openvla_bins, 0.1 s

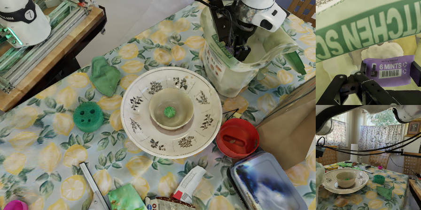R 251 -177 743, 0 45 89, -10 -89 45, 68. Camera 702, 0 -45 -89

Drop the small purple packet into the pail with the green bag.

128 129 130 128 128 128 83
